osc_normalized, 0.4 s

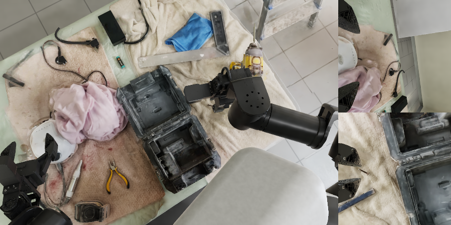R 318 -216 37, 4 8 -100, 95 -32 1, 22. L 494 325 170, 80 -24 -55, -29 -96 1, 92. Camera 196 35 1076, 16 -10 -98, -52 -86 0

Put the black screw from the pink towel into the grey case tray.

[0.003, 0.005, -0.094, 0.000, 0.000, 0.000, 0.53, 0.000, 0.000, 0.000, 0.000, 0.000, 0.000, -1.00]
